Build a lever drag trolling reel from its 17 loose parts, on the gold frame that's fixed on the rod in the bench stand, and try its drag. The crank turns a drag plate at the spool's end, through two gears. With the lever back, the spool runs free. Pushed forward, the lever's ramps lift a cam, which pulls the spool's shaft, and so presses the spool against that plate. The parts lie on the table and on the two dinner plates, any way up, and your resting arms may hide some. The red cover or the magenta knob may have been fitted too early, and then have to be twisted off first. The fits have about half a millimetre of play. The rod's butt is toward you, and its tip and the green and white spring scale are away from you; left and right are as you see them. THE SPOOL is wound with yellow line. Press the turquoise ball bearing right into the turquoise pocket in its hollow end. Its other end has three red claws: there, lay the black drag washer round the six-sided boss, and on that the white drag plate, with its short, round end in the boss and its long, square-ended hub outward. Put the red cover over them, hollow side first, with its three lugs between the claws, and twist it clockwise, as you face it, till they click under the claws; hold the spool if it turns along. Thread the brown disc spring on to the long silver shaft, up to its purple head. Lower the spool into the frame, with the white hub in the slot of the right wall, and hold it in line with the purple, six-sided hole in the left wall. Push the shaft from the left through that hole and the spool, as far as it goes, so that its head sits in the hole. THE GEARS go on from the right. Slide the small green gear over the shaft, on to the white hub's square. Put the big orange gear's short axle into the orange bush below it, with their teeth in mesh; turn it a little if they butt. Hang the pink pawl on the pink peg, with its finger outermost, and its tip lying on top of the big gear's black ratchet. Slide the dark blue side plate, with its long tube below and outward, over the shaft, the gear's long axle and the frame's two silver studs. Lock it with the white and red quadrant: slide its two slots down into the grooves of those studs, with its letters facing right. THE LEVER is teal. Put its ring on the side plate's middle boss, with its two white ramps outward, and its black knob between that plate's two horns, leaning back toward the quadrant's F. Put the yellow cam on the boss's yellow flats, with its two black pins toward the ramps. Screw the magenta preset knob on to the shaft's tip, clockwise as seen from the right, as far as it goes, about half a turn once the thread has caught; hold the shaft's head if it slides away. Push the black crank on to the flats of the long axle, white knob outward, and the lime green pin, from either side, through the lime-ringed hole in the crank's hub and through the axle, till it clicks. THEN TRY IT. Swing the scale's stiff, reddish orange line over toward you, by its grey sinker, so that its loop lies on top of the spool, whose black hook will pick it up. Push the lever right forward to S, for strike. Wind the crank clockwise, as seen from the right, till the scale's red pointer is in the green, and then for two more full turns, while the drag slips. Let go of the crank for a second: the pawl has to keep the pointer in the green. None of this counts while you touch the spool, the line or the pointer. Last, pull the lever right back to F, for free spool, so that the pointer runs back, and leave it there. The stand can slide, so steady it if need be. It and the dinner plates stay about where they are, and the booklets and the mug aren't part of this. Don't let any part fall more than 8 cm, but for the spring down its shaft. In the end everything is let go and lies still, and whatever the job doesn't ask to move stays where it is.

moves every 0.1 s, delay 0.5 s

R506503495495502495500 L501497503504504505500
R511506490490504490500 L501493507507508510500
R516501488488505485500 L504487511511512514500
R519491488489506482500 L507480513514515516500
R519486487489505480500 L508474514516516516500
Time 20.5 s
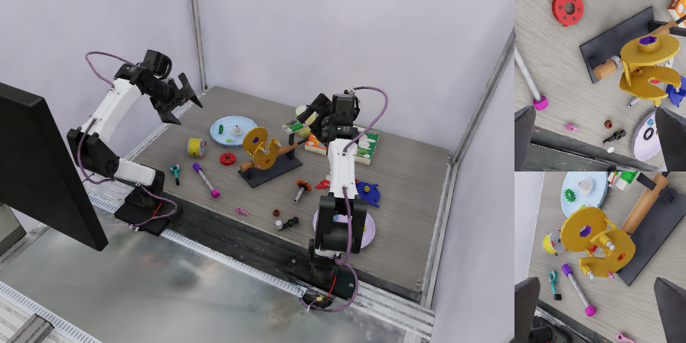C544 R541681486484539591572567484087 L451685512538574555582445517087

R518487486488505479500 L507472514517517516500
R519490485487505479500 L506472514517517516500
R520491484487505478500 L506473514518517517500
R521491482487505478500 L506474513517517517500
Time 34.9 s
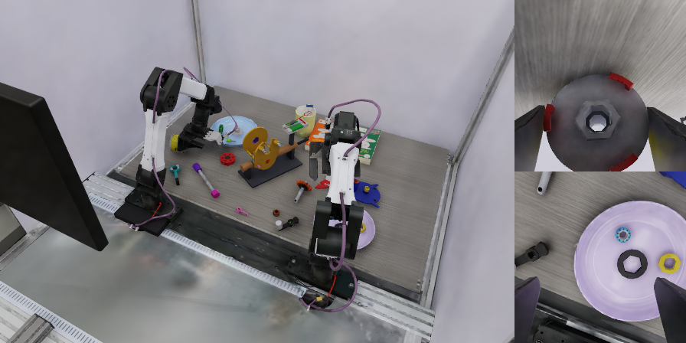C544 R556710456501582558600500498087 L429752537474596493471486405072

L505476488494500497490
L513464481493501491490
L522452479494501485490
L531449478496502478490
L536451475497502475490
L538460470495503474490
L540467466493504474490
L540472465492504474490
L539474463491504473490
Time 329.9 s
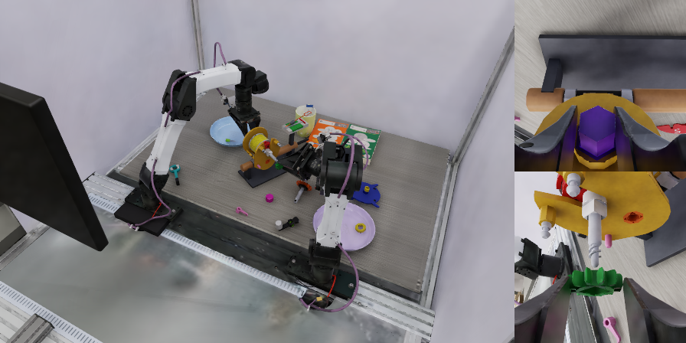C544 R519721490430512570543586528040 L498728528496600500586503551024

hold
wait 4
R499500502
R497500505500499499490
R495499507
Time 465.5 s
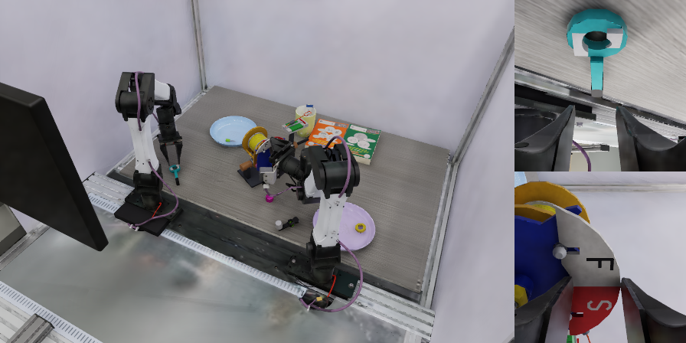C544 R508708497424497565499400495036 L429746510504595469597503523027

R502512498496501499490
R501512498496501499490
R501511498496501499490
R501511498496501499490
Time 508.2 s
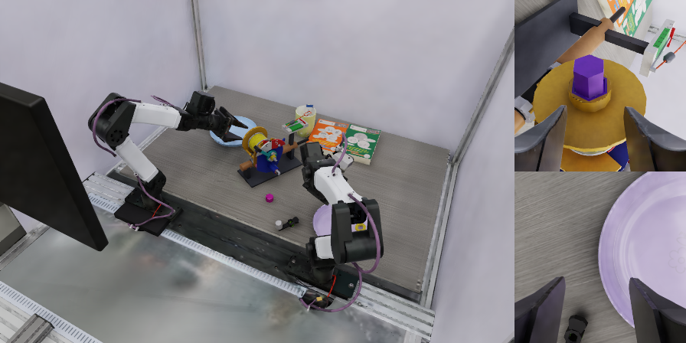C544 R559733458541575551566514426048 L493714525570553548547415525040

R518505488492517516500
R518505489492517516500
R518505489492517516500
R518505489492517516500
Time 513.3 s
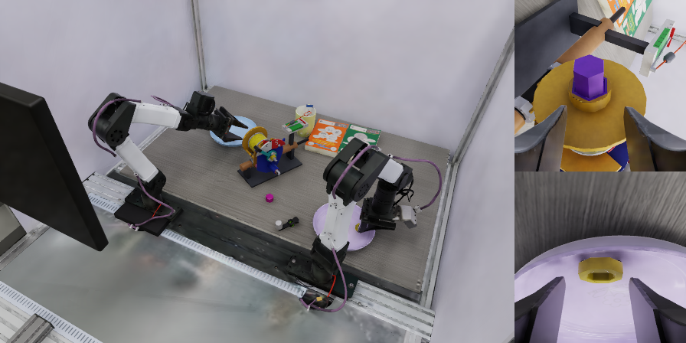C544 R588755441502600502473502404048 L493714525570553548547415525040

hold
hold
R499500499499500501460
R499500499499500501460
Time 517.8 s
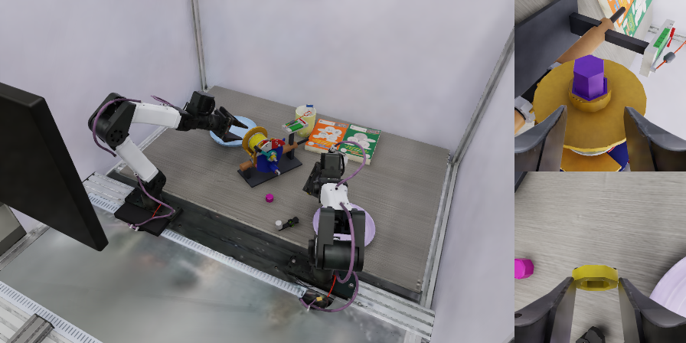C544 R545734471495559581592534481032 L493714525570553548547415525040

R468469522527472490490
R467469521527472490490
R467469520527472490490
R468470521525474491490
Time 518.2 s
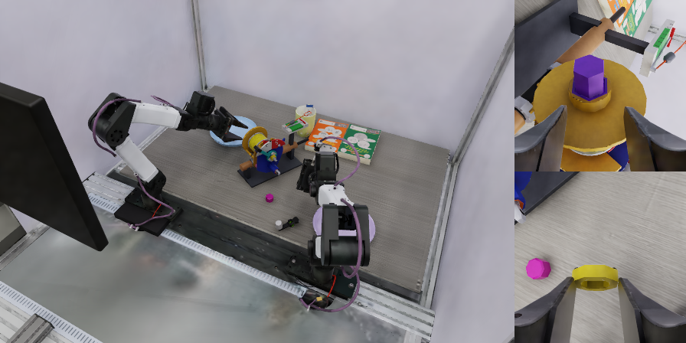C544 R537731477481549585596526506032 L493714525570553548547415525040

R470471521523477492490
R475470518521481495490
R479465519520485497490
R482461521520489499490
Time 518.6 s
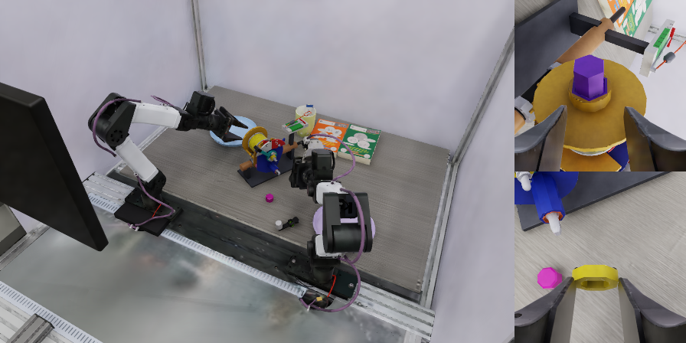C544 R530729481466541585594515530032 L493714525570553548547415525040

R482461521518490500490
R483465519517491501490
R485466518515492501490
R485467518515493501490
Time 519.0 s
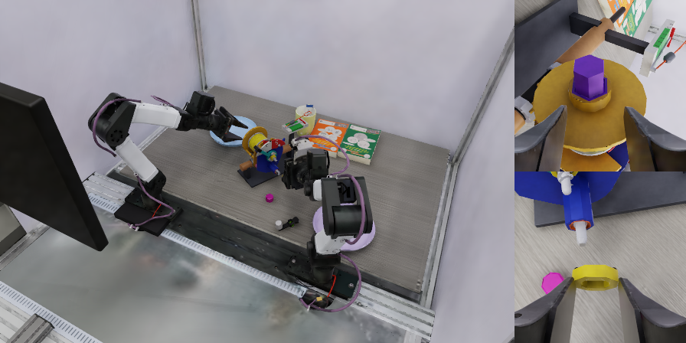C544 R524732484456539581589507545032 L493714525570553548547415525040

R484466518515493501490
R487466516515493501490
R490468513514495502490
R491465513515495502490
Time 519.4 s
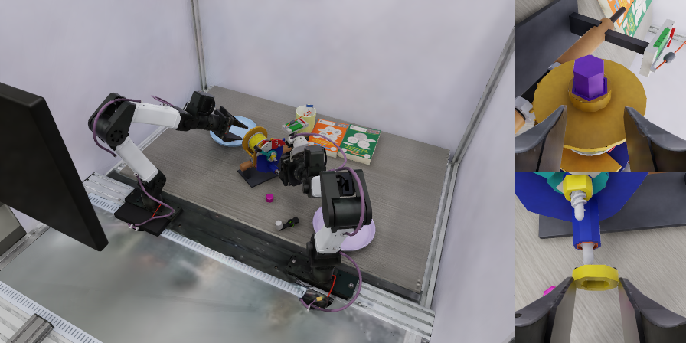C544 R521730487454537581588504548032 L493714525570553548547415525040

R491464513515495502490
R491464513515495502490
R491464513515495502490
R492465513515495502490
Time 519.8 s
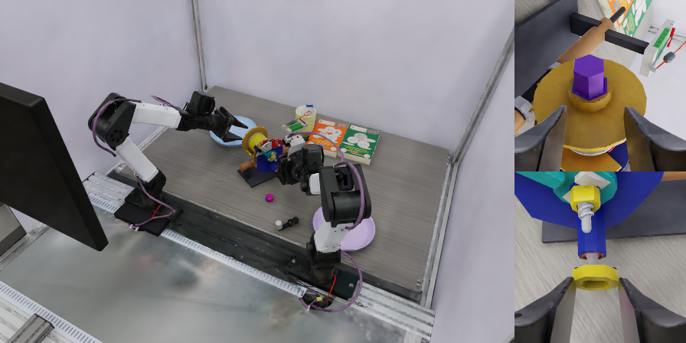C544 R519731488452537579586504550032 L493714525570553548547415525040

R492465513515495502490
R492465513515496503490
R495465506515496503490
R498465500515496504490
R500465496516496504490
R500469496515497504490
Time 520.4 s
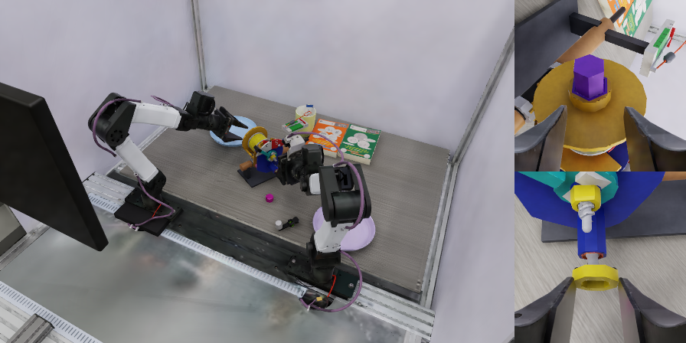C544 R519731488452537579586503551032 L493714525570553548547415525040

R501479495511497503490
R503494494505498502490
R503501495
R501501496
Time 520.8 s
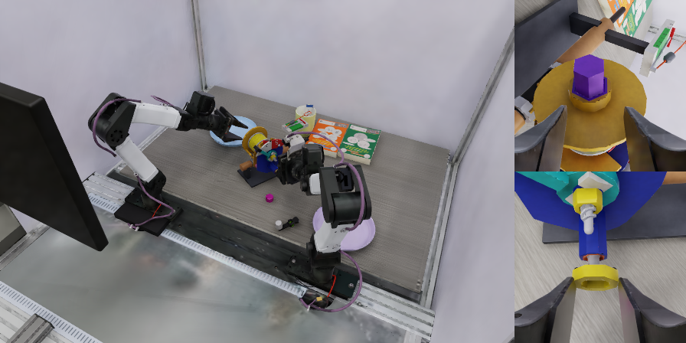C544 R519727488450533580585502552032 L493714525570553548547415525040

R499500499
R498500501
R499501502
R498500503
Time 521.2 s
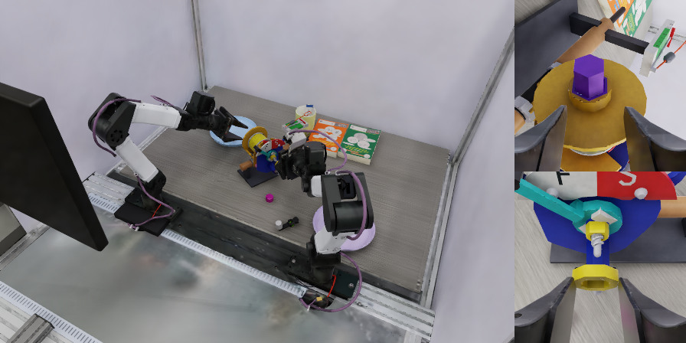C544 R518721488448526581584499554032 L493714525570553548547415525040

R497497505503500501490
R496495506503500501490
R497493507504501501490
R498491506504501502490
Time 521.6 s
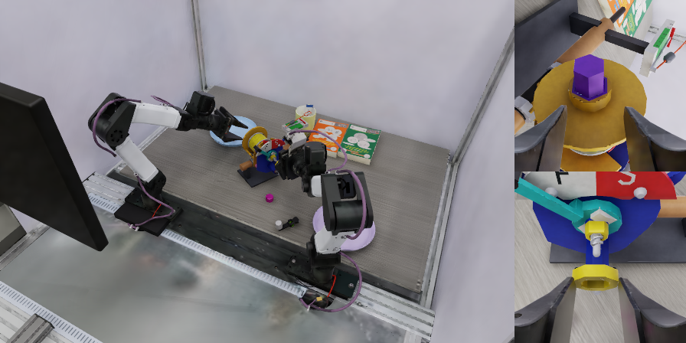C544 R518722488448527581584500554032 L493714525570553548547415525040

R500488506505501502490
R501489505505501502490
R501489505504501502490
R501490504504501502490
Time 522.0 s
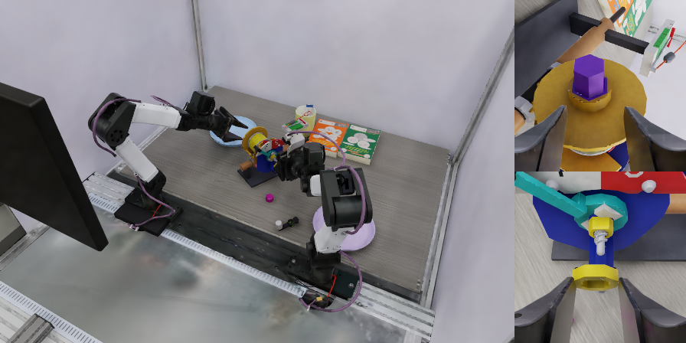C544 R516724488447528580583500555032 L493714525570553548547415525040

R501491504503501502490
R501494502
R501496501
R501498501
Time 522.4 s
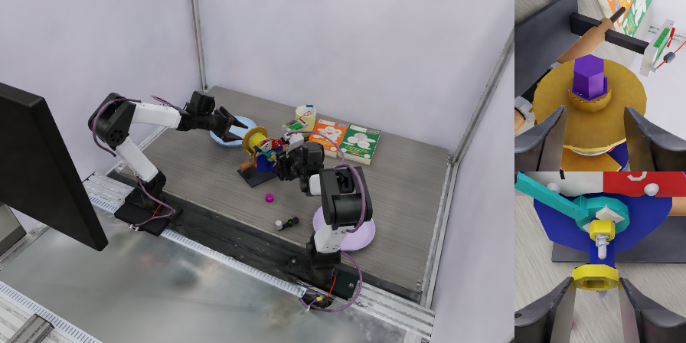C544 R516724489447527580583500555032 L493714525570553548547415525040

hold
hold
hold
R502500501500501499490
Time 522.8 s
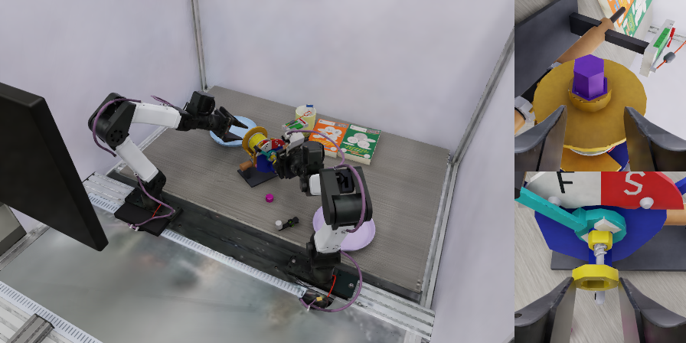C544 R516721490447524581584499555032 L493714525570553548547415525040

R502501502
R501501504
R499502505
R498503505
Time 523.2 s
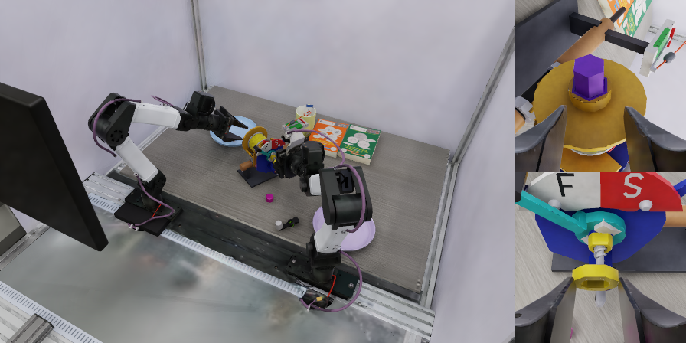C544 R516721490447524581584500555032 L493714525570553548547415525040

R497503505
R497503505
R496502505
R494502504
R493502503
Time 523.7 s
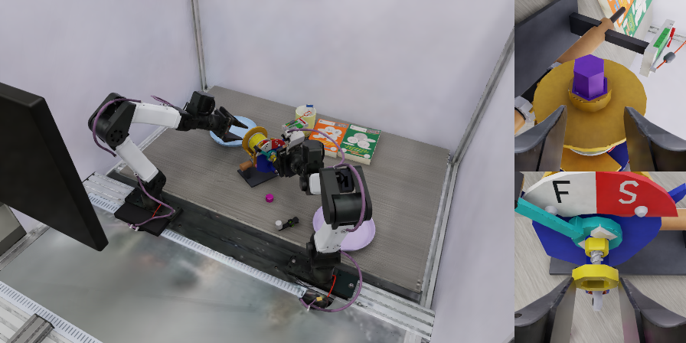C544 R516721491448524582584499554032 L493714525570553548547415525040

R493502503
R494503503
R495503502
R495503501
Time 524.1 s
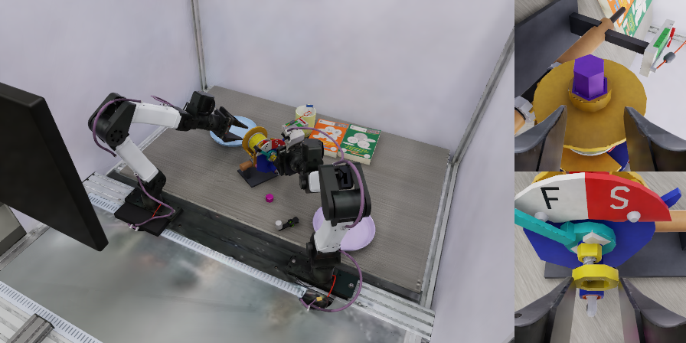C544 R517721493449524582585499553032 L493714525570553548547415525040

R495501500
R495502500
R495502500
R496502499
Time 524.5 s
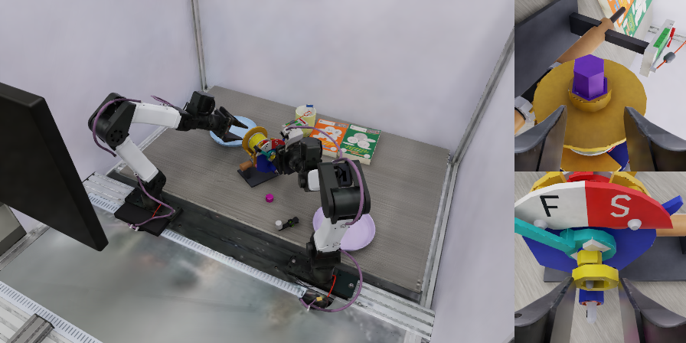C544 R516721494449524582585499553032 L493714525570553548547415525040

R496502500
R498501500
hold
hold
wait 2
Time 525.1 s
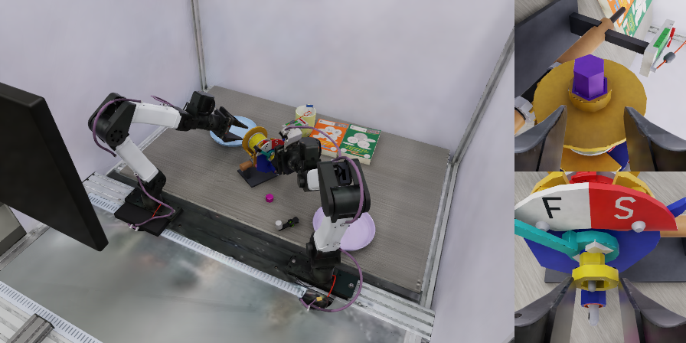C544 R515721494448524582584499554032 L493714525570553548547415525040

hold
R499499500
R498499501
R498500501
R498500502
R499502501
R499501502
hold
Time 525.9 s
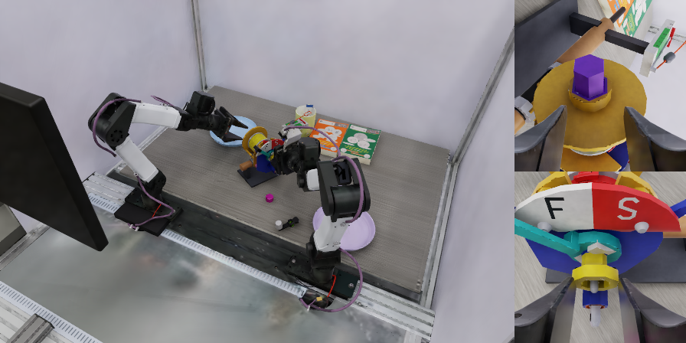C544 R514721495448524582584499554032 L493714525570553548547415525040

R499500502
hold
hold
hold
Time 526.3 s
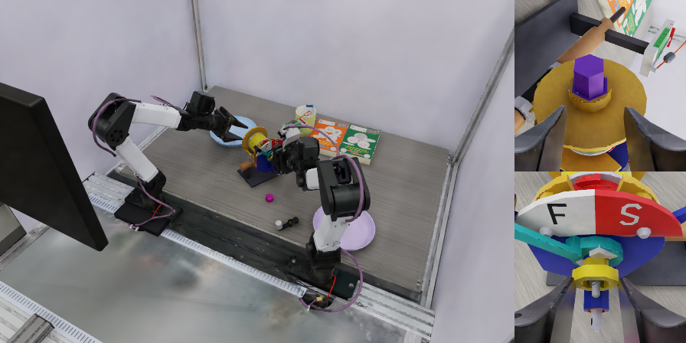C544 R514721495448524582584499554032 L493714525570553548547415525040

hold
hold
R499500501
R499501502
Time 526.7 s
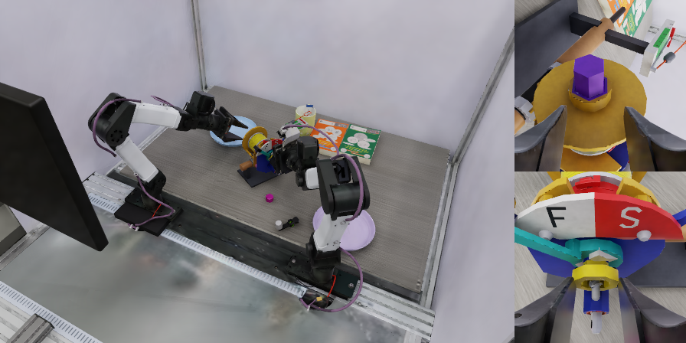C544 R514721495448524582584499554032 L493714525570553548547415525040

R499500503
R499500503
R499500502
R499500502
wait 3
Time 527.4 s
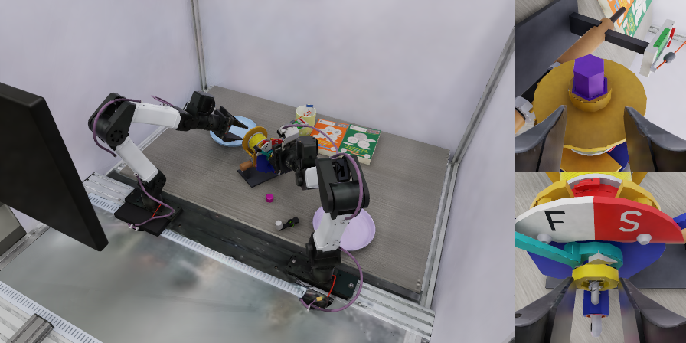C544 R513721496448524582584499554032 L493714525570553548547415525040

hold
R500500500
R501501499
hold
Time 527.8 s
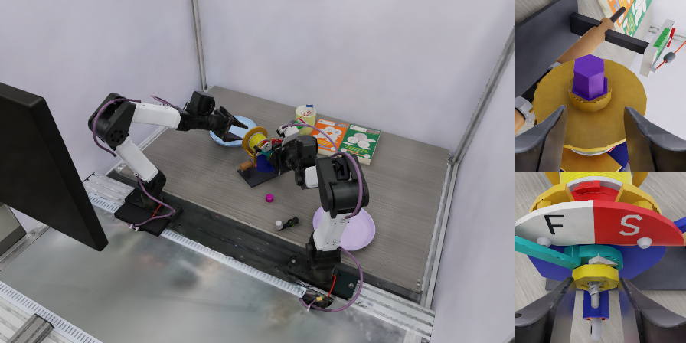C544 R513721497448524582584499554032 L493714525570553548547415525040

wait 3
R501500499500500500520
R501501499500500500520
R501500499500500500519
hold
R501502498
R501502498
R501502498
R500502498
R501502498
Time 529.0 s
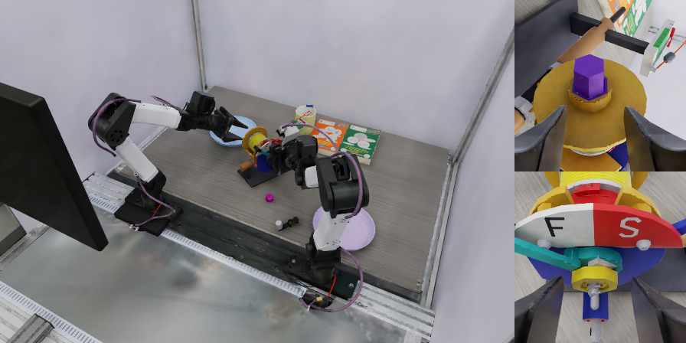C544 R513721497448524582584499554051 L493714525570553548547415525040

R500502498
R500502499
R500502498
R500502499
R501502499
R500502499
R500502499
R500502499
R500502499
R501502499
R500502499
R500502499
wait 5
R507503486497497496500 L501500501
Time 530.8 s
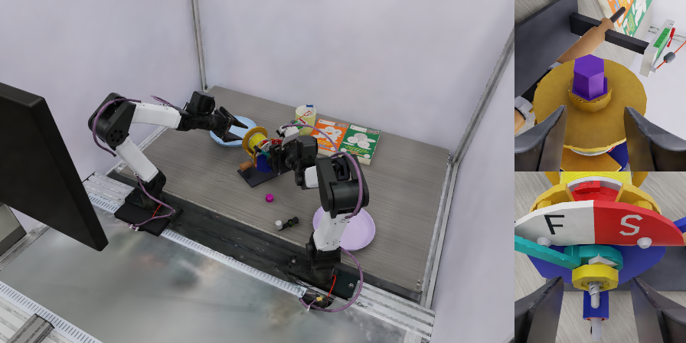C544 R513721496448524582584499554051 L493714525570553548547415525040

R513506473495495493500 L502501503
R517508466493493490500 L503501504
R515504468494489486500 L505502504
R510506472494486481500 L506502505
R506507476493483478500 L507500506
R503500482495481477500 L507499508502500498500
R502497486496481477494 L508498508502500498500
R502499485496481477494 L508497508503500497500
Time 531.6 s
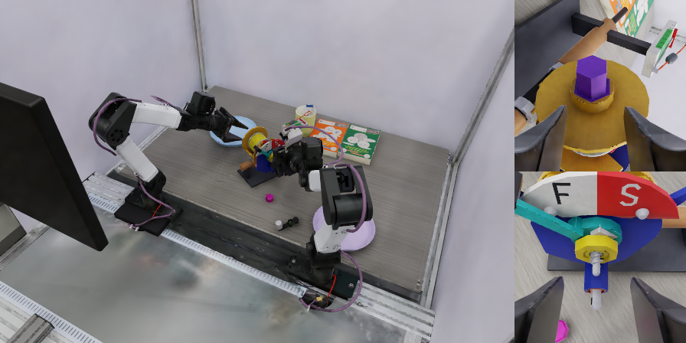C544 R517720489448529580583495556051 L493715525570554547548416526040

R502502484496481477495 L508497507503500497500
R502503485496481476500 L508497508503500497500
R499504487495480476500 L508498507502500498500
R498506488495481475500 L508500507
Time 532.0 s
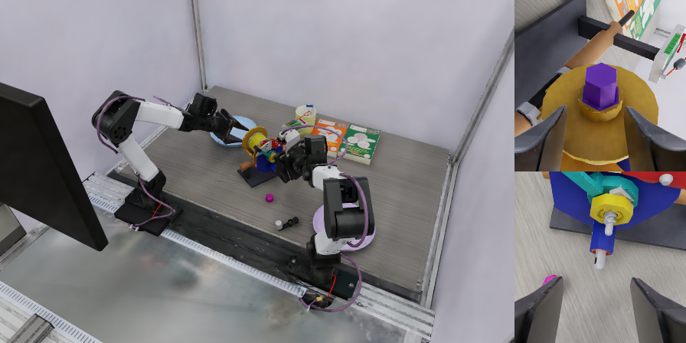C544 R519722483445545570572484567050 L494718526569555547548417527040

R499508489494481475500 L508500507
R501509489495482475500 L509498507
R501509491495482475500 L509497507502500498500
R501509493495482475500 L510496507502501498500
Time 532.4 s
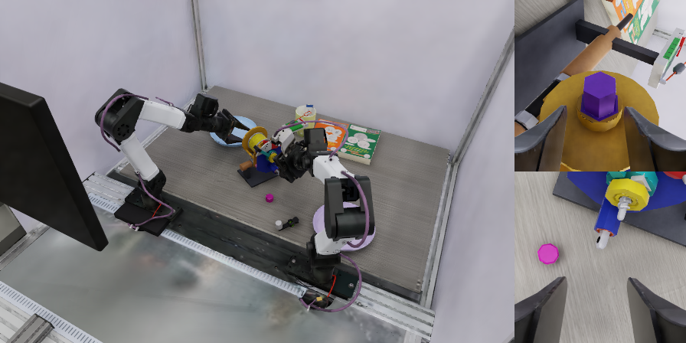C544 R520722479445558560557473578045 L495718527570554547548416526040

R499509494495482475500 L510497507502501498500
R499509495495483476500 L510498507
R499510495496483476500 L508497506
R499510496496483476500 L507495505
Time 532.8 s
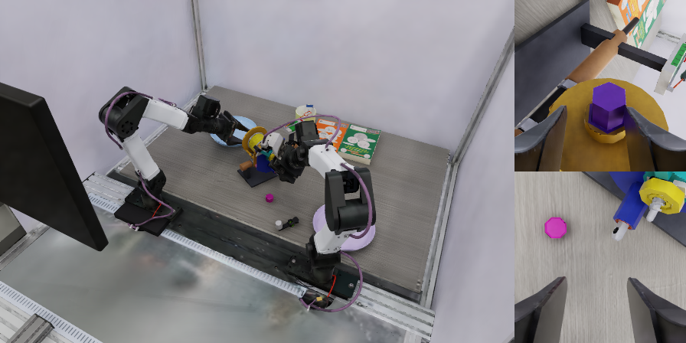C544 R520725475451572548537468587045 L496721528569555547548417527040

R498511498496483475500 L506495504
R497511499496483475500 L505494503
R497512501496483475500 L505494503
R497513500495483475500 L505494503
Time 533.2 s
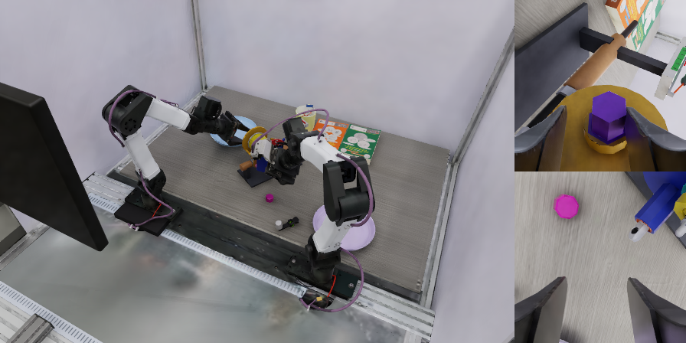C544 R519729473460584537515467593045 L498722530570554547548416526040

R497513502495483475500 L505494503
R496514502495483476500 L503495502
R495514502495483476500 L502497501
R495515502495483475500
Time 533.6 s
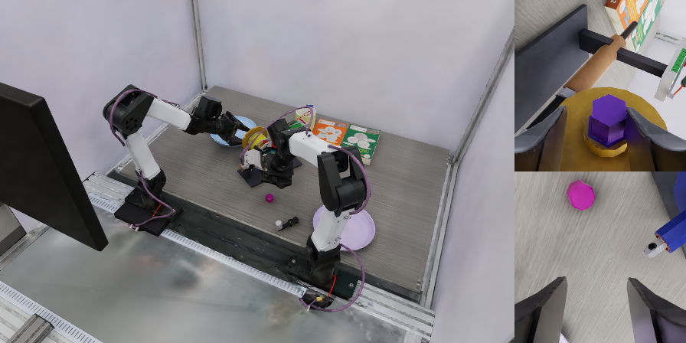C544 R517734471475593528493470595045 L498722530570554547547416526040

R493515503496483477500
R493514503496485479500
R495512503496487482500
R496508504497489485500
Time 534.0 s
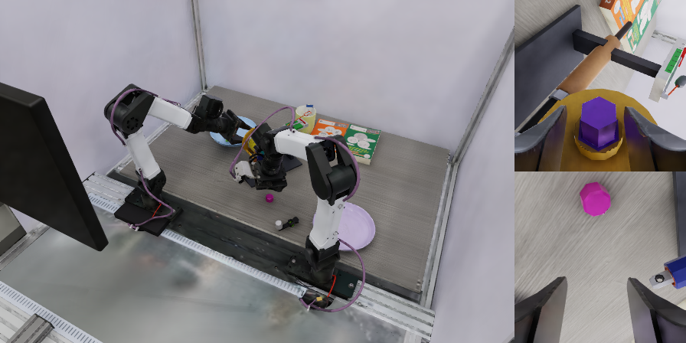C544 R516739471490598520473478594045 L499721530570553547547415525040

R497507503497491487500
R498506502497492489500
R497505502497492489500
R497505501497492490500
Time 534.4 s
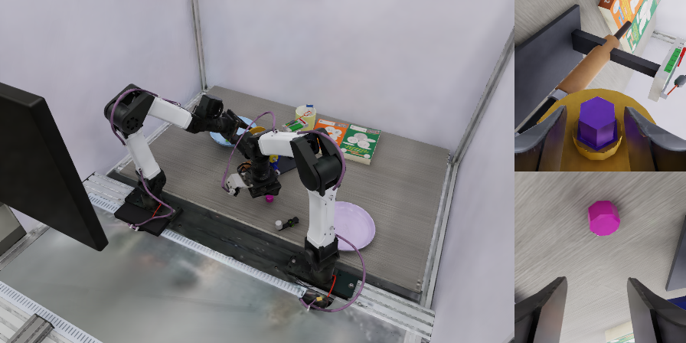C544 R513745471506599516457488590045 L499720530571553547547415525040

R497506501497492490500
R498505500497493491500
R499502501497495492500
R500500501497496494500
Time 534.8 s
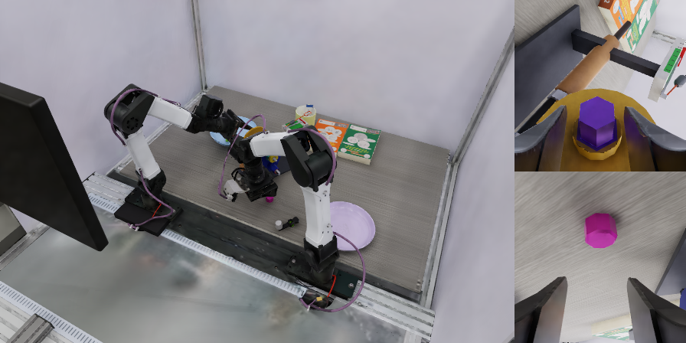C544 R512748472512598515451493587045 L499720530571553547547415525040

R501498500498497495500
R502499499498497495500
R502499498497497495500
R501499498497497495500
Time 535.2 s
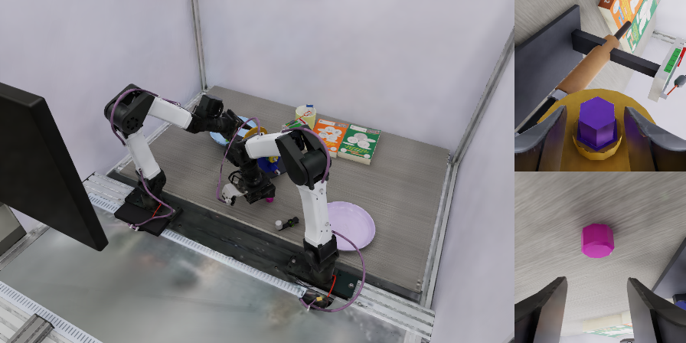C544 R511750473516598515448496585045 L499720530570553547547415525040

R501500499498498497500
R501500498
R502500499
hold
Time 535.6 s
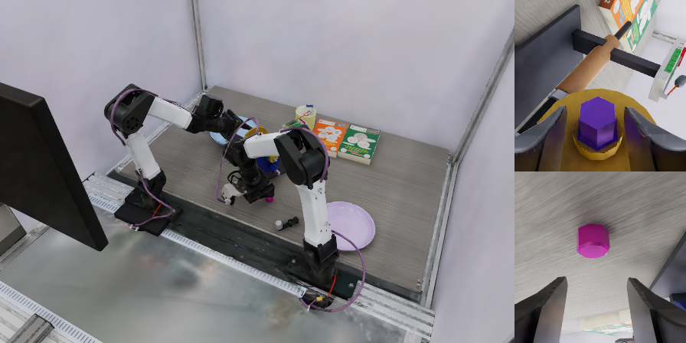C544 R511749473518597515447497585045 L499721530570553547547415525040

hold
hold
R500506501501504501500 L500500500500500500461
R501511502501508501500 L500500500500500500461
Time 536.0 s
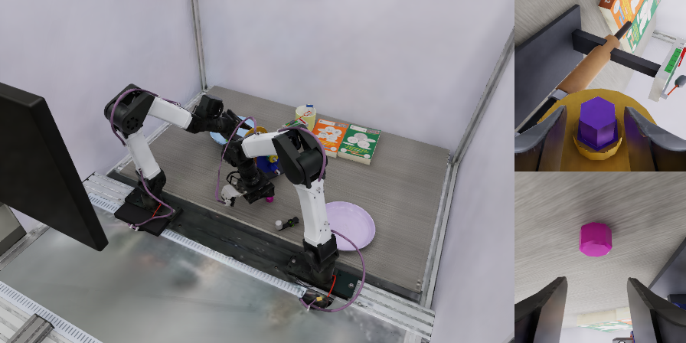C544 R511749473520597513445500584045 L499721530570553547547415525040

R502516503501511501500 L500500500500500500474
R503519503501513501500 L500500500500500500478
R502514505502511502500 L500500500500500500478
R502511506503511503500 L500500500500500500478
